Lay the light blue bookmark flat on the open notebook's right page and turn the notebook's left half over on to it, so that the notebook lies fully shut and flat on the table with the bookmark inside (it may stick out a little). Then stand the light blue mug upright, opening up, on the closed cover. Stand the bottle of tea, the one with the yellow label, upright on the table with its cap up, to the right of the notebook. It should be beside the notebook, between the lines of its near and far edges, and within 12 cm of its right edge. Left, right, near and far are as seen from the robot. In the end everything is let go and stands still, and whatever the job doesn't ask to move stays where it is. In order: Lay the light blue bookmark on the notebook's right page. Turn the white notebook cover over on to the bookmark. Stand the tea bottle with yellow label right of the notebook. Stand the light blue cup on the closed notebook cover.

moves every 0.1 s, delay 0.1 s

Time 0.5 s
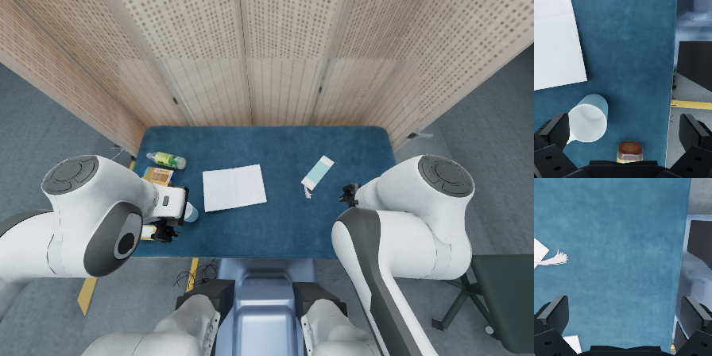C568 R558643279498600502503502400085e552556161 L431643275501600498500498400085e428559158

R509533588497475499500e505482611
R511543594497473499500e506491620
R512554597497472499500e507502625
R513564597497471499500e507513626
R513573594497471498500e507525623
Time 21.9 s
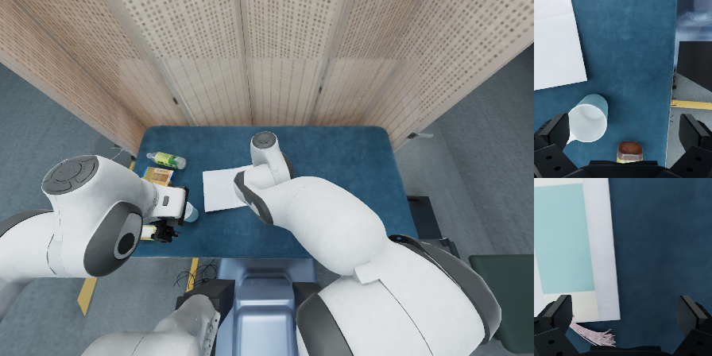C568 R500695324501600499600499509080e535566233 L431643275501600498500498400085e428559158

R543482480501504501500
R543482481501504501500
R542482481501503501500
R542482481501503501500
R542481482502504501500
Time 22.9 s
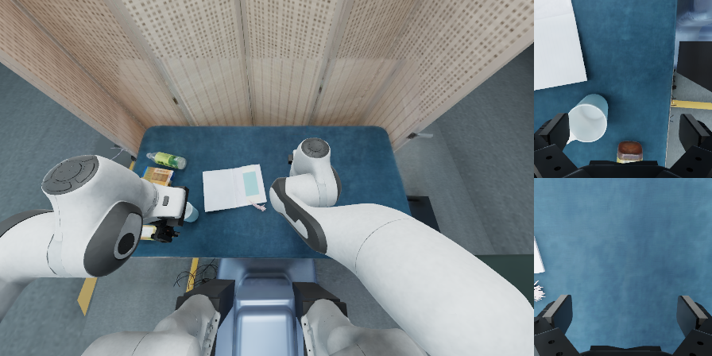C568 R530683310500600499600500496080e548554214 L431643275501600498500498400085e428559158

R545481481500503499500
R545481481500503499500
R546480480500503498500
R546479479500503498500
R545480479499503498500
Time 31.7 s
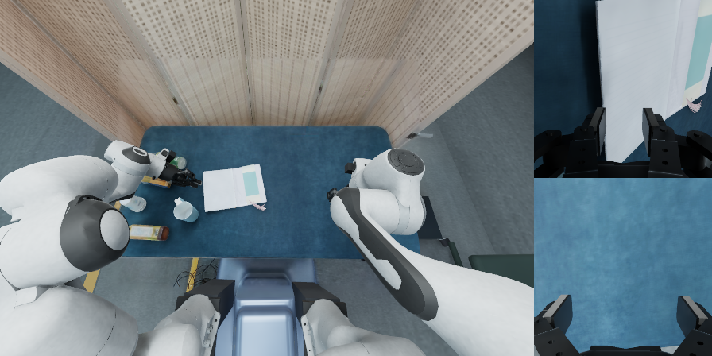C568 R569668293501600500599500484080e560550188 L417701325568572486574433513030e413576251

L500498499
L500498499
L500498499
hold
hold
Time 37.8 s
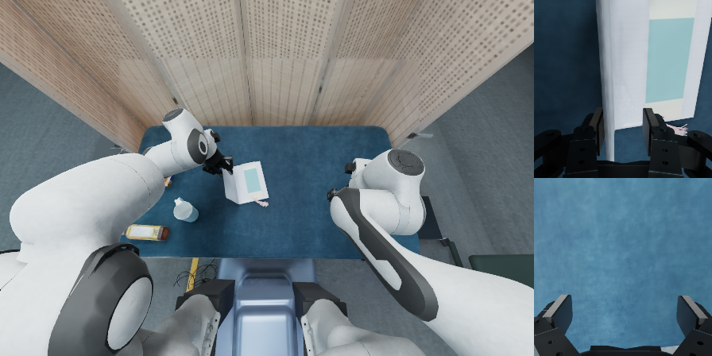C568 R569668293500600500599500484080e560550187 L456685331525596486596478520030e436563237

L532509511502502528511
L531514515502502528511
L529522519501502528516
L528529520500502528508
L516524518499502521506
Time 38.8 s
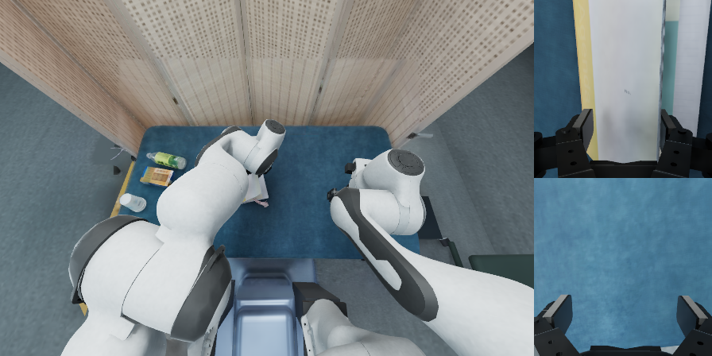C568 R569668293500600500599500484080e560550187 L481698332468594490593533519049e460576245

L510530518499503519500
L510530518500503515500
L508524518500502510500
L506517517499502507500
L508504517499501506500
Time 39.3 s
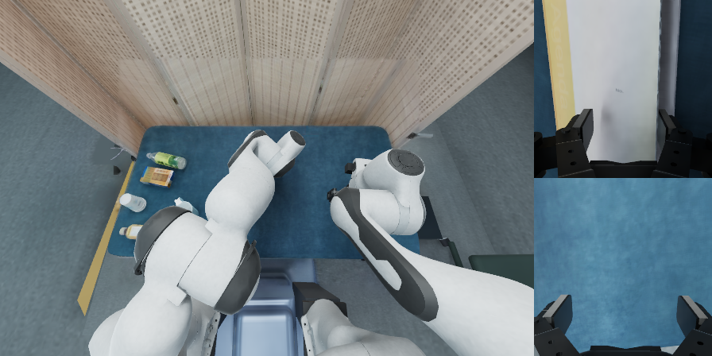C568 R569668293500600500599500484080e560550187 L488709334455589491587546517049e470588249

L512495517499501505500
L503475511499501504536
L492460504499502503536
L479446498499501503533
L468435493499502503524
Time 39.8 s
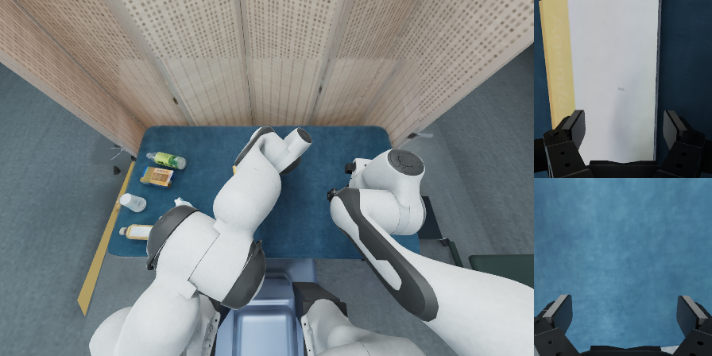C568 R569668293500600500599500484080e560550187 L491705336453588491586548518066e471590249

L466437489498502502515
L468444486497503502506
L475463486497504502500
L482480489497504502500
L486493492496504503500
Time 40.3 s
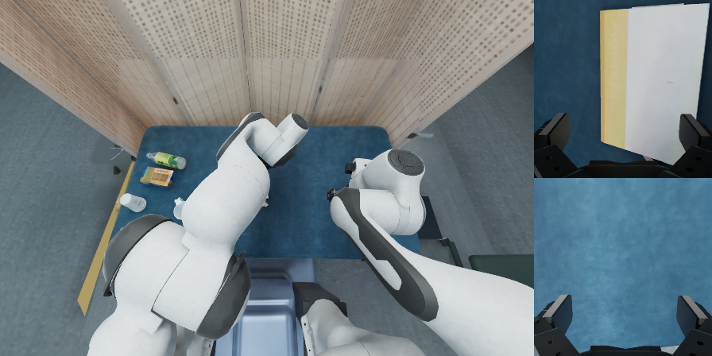C568 R569668293500600500599500484080e560550187 L484687335453588492586548521085e466579244

L489498495496504503500
L490499497497504503500
L491497499497504503500
L492496500498504502500
L495496500498502501500
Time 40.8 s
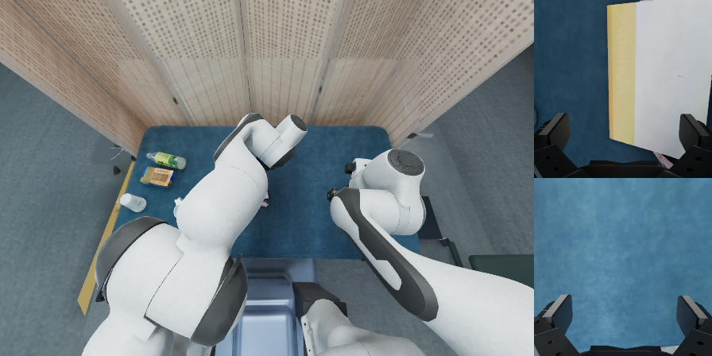C568 R569668293500600500599500484080e560550187 L482686333452587491585549518085e465578243

L497497500
L498497500
L500498501
hold
hold
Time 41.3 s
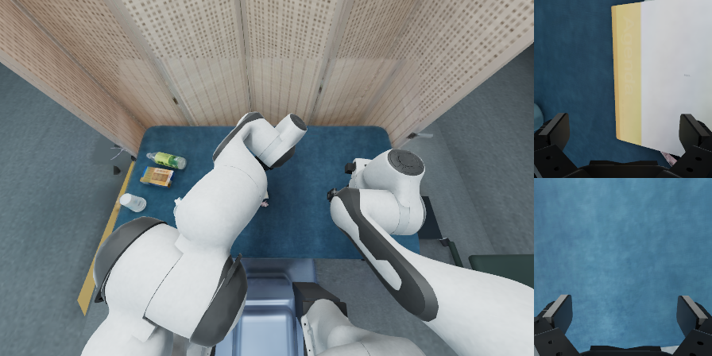C568 R569668293500600500599500484080e560550187 L481686333451586490585550516085e465577243

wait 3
L497501501e499500501
L489501502499497499500e494499503
L475502503498494497500e487497505
L459503503497491495500e479495508
L444505502496487493500e469492510
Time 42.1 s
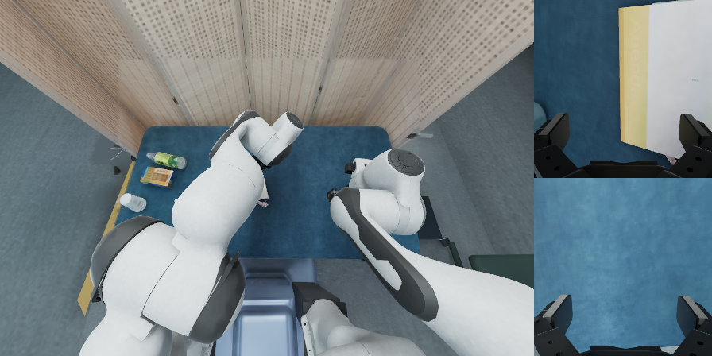C568 R569668293500600500599500484080e560550187 L477685335451586489584550518085e463577244

L432506497495483490500e460489510
L424506492494480487500e453486508
L417506486495477485500e447484504
L412505481496475483500e443482500
L410504475497474482500e441481494
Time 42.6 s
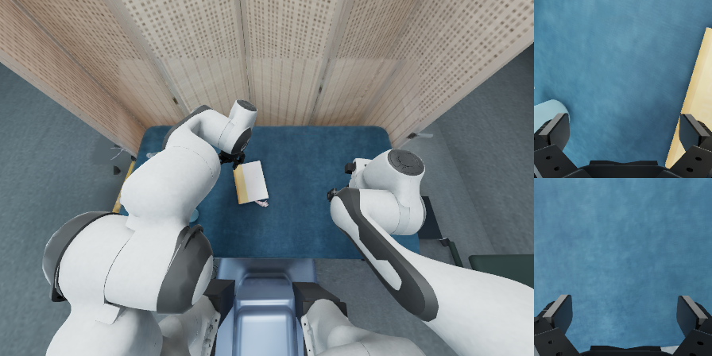C568 R569668293500600500599500484080e560550187 L446687336463589472582545534085e448575248

L409503469499472482500e439480488
L410502464501471482500e439480482
L412501458503470482500e441480476
L416500452505470482500e445480470
L420499448506469483500e449480465
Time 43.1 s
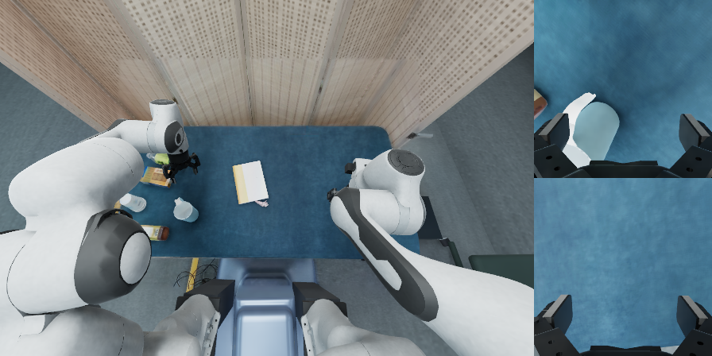C568 R569668293500600500599500484080e560550187 L404687324493592460572532561085e425569246

L426498444507469484500e455481461
L433498442508469486500e461482458
L440498442509470487500e467482456
L447497442510471489500e474483456
L454497444510473491500e481484456
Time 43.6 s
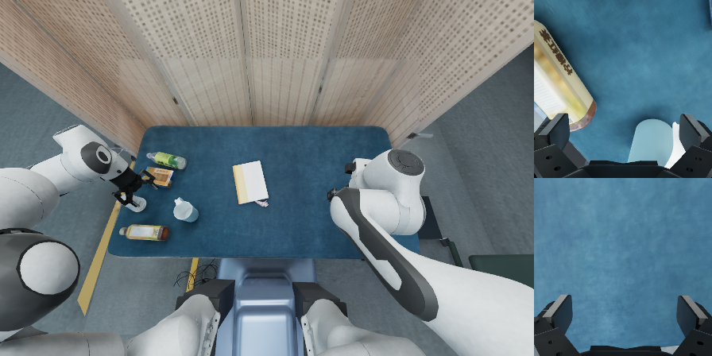C568 R569668293500600500599500484080e560550187 L371686302524592468547518587085e407564233

L461497446510474492500e487485458
L468497451510476494500e492487462
L475498456509478495500e496488466
L481498463509481497500e500490470
L487499471508484498500e502491476
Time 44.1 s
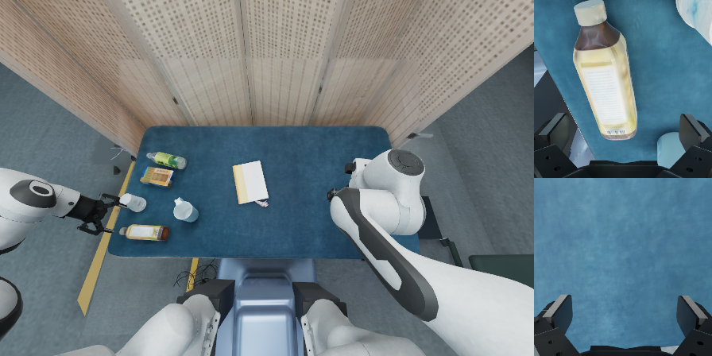C568 R569668293500600500599500484080e560550187 L352684280540591486519507598085e400560220

L492500479506487499500e503493481
L498500489505491500500e504495487
L503501498504494500500e504496493
L505502504504496500500
L506503507503497501500
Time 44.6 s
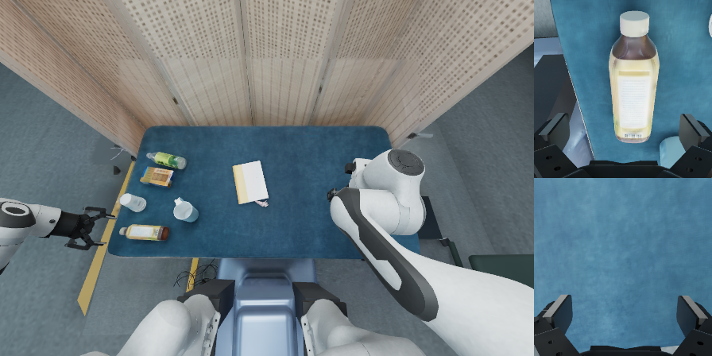C568 R569668293500600500599500484080e560550187 L347683271543590494508503600085e400558214

L505503507503498501500
L504503506503498501500
L504502505503498501500
L503502504502498500500
L502501502
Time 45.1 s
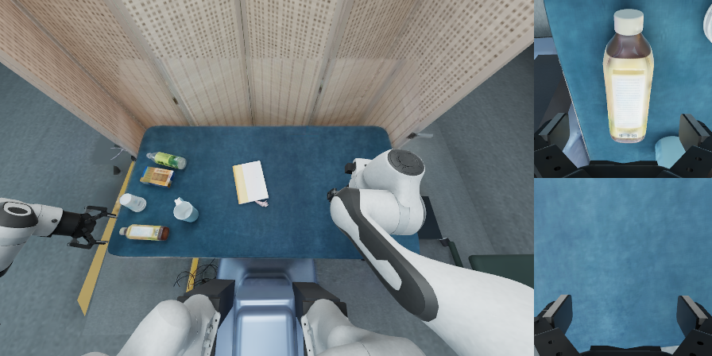C568 R569668293500600500599500484080e560550187 L348683272542591496506501600085e400558214

hold
hold
hold
hold
L505510500
L509520500
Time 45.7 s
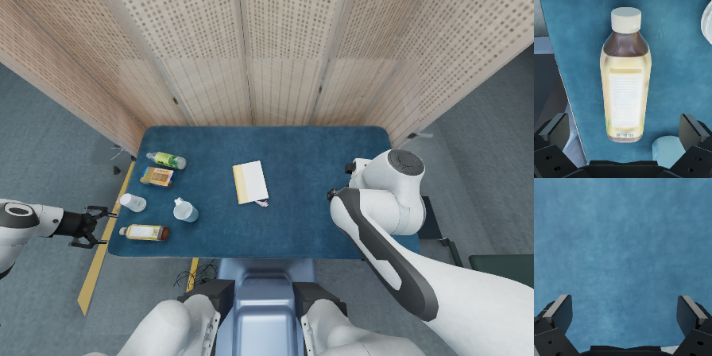C568 R569668293500600500599500484080e560550187 L349684272542591497505500600085e401558214

L516533500
L519542500
L519543501
L518544501
L515540502
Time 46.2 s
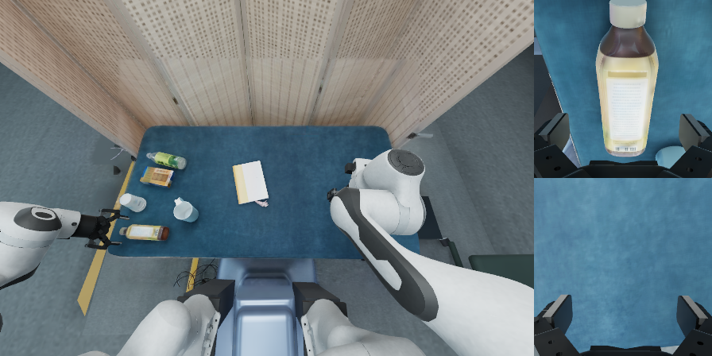C568 R569668293500600500599500484080e560550187 L355694272542591498505500600085e399559216

L513536502
L510531503
L508524503
L506520504
L505517504
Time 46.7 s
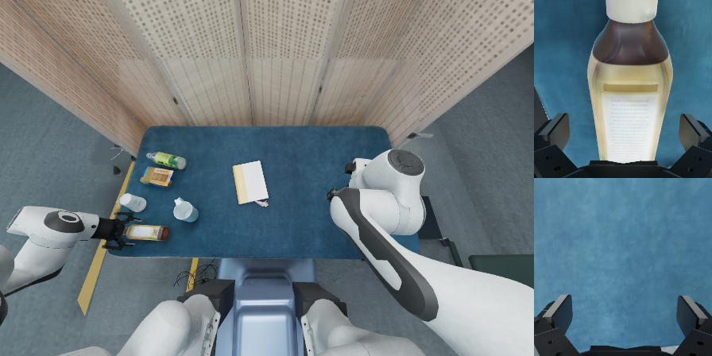C568 R569668293500600500599500484080e560550187 L360705271542591498505500600085e396561219

L504516504
L504515504
L504515504
L504516504
L504515504
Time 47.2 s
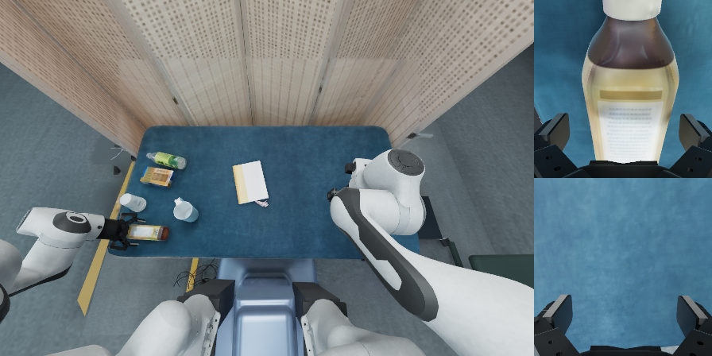C568 R569668293500600500599500484080e560550187 L361708271542591498505500600085e395562220

L503513504
L501510504
L500508504
L500506504
L500506504
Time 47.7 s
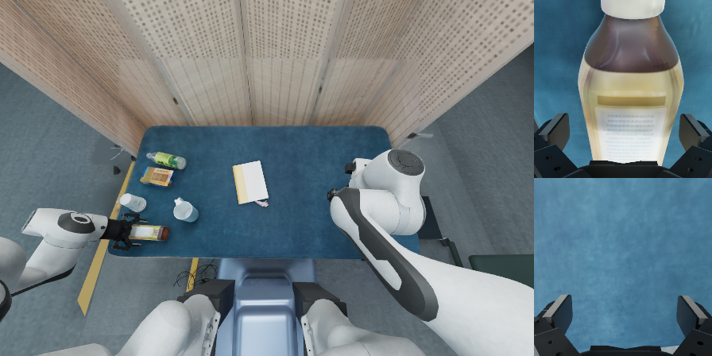C568 R569668293500600500599500484080e560550187 L362710271542591498505500600085e394563221

L500506504
L499506504
L499505503
L498503503
L497501502
L497499501
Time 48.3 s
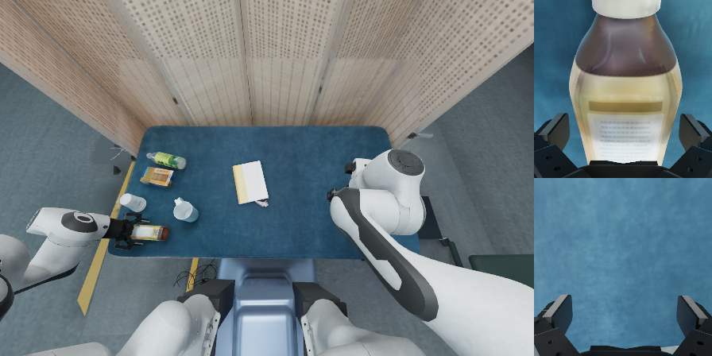C568 R569668293500600500599500484080e560550187 L363712272543590497506500600085e393564222

L498499500
L499499499
L500499498
L501499498
L501499499
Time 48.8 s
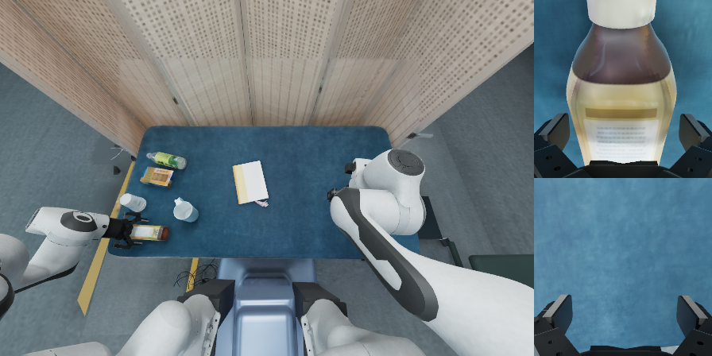C568 R569668293500600500599500484080e560550187 L362712272542591497505500600085e392564222

L501499499
L502499499
L501499499
L501499499
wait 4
L500499500500500500460
L500499500500500500460
L500499500500500500460
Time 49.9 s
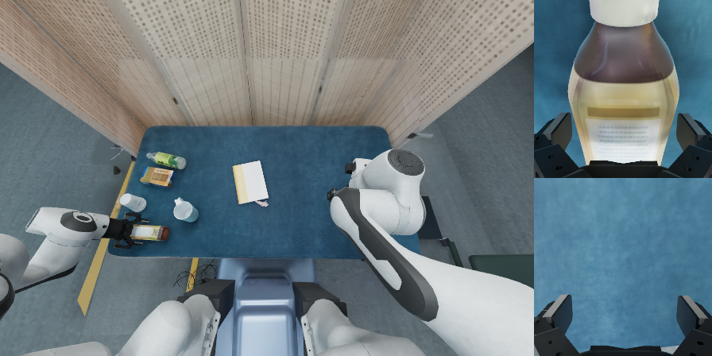C568 R569668293500600500599500484080e560550187 L362712272543590497506500600077e392564222

L500499500500500501460
L500499500500500501460
L500499500500500501460
L500499500500500501460
L500499500500500501460
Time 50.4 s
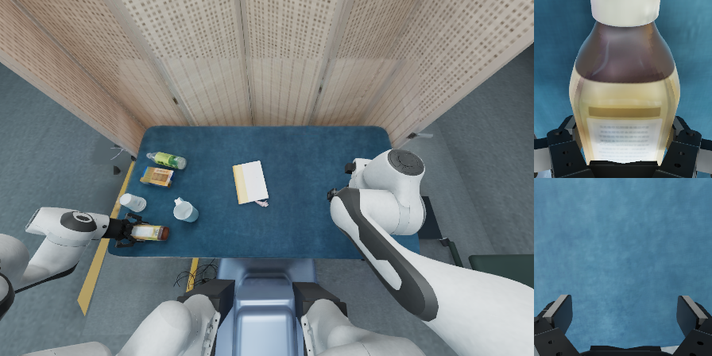C568 R569668293500600500599500484080e560550187 L362712272543590497506500600058e393564222

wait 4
L504490502
L508480504
L516463507
L522448509
L528436510
L532429510
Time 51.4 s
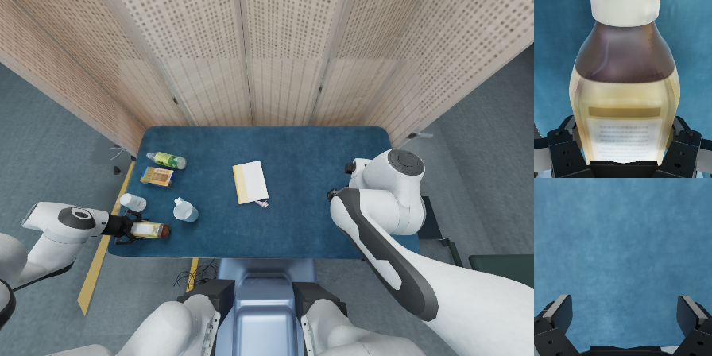C568 R569668293500600500599500484080e560550187 L365705275542591497507500600058e398561220

L533427509
L534428508
L533431507
L532434507
L527444505
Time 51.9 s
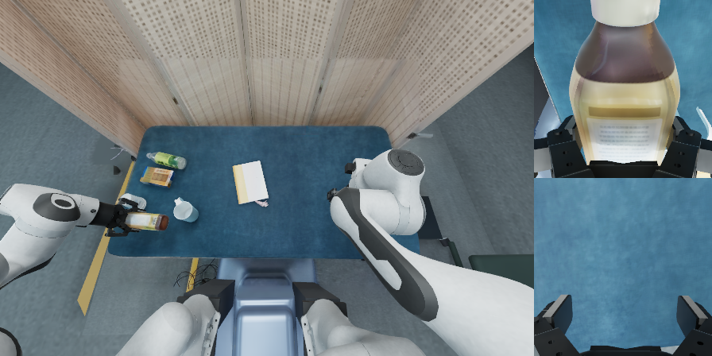C568 R569668293500600500599500484080e560550187 L376681280541591497508500600058e414553210

L523453504500497499490
L515470501500497499490
L509483499499497498490
L505492498499497498490
L503496498498497498490
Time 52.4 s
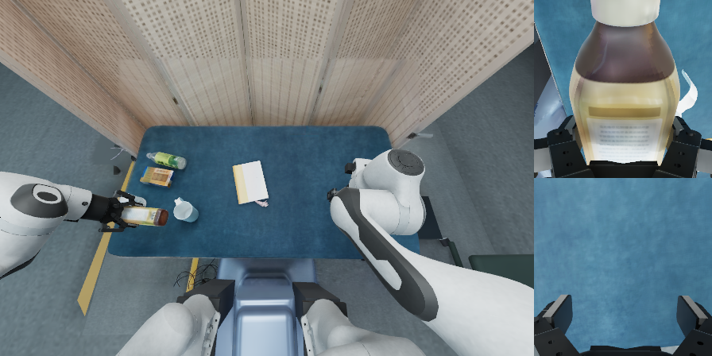C568 R569668293500600500599500484080e560550187 L382668282541591498508499600058e424551203

L503496499499497498490
L502495500499498498490
L501495500
L500496500
L499496501
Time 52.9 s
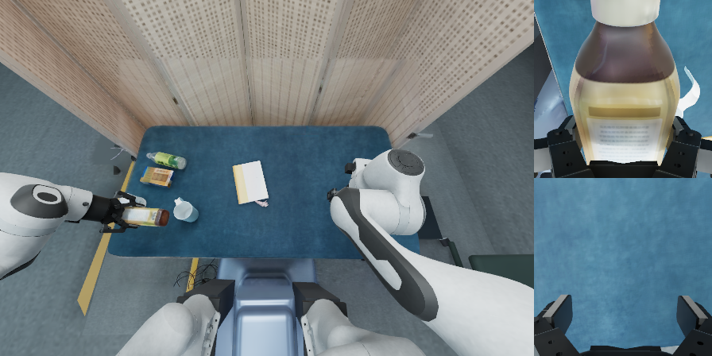C568 R569668293500600500599500484080e560550187 L383668281542591498506500600058e424551203

L499496502
L499497502
L499498502
hold
hold
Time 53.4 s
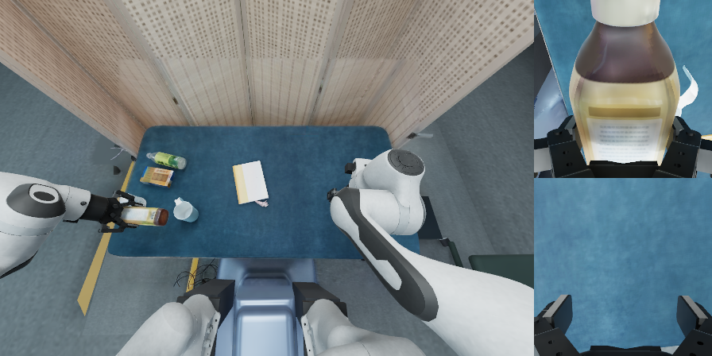C568 R569668293500600500599500484080e560550187 L382667282542591498506500600058e424551203

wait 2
L500501500e499500501
L501502503501502500490e498500502
L504502506502505499490e497501503
L506502511504509499490e495501506
L509503517506513498490e492502508
L512504522508516497490e489502511
L515506527510520496490e486503515
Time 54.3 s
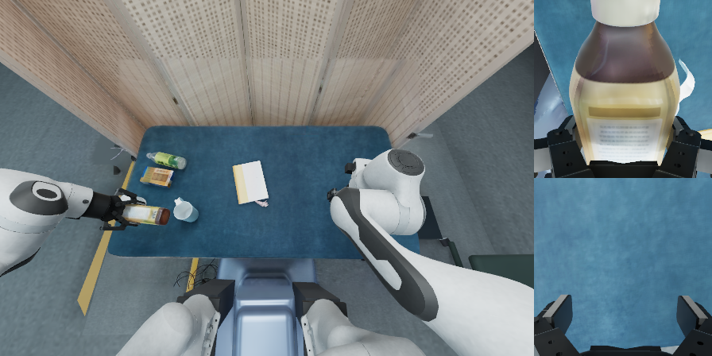C568 R569668293500600500599500484080e560550187 L384666284543590498513497599058e424551204

L517508531511523495490e484504518
L519509534513525495490e483505521
L522510537514527494490e482506523
L525510540516530494490e481507525
L528511542517532493490e481508527
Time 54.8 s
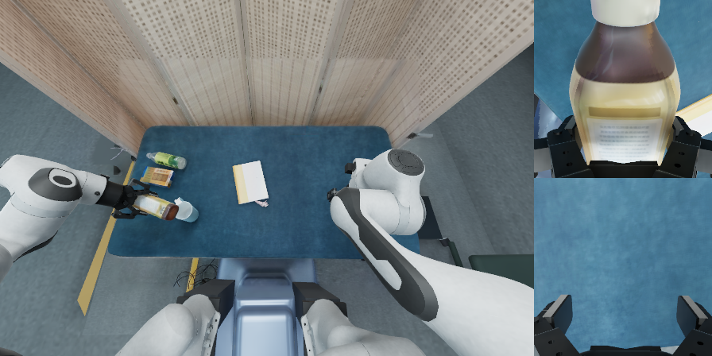C568 R569668293500600500599500484080e560550188 L393667294547588497539482590058e421552208

L531512544519533493490e481509529
L534513545520534492490e482511530
L538514546521535492490e483512532
L541515547523536492490e484513534
L544515547524536491490e485515535
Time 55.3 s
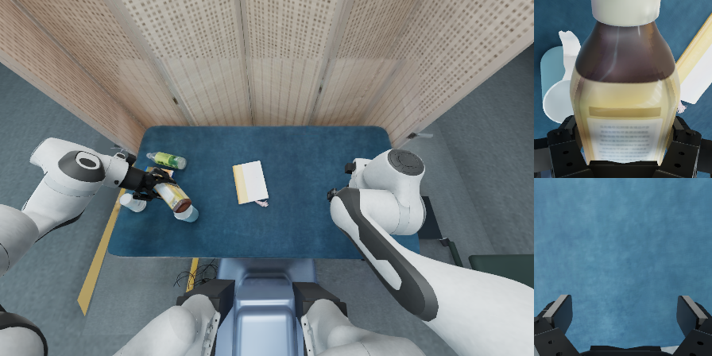C568 R569668293500600500599500484080e560550188 L407669308554584496568459560058e417554217

L548516546525536490490e486516536
L551516545526537490490e488518538
L553517544527537489490e489519538
L556517543527536489490e491521539
L558518541528535488490e493522540
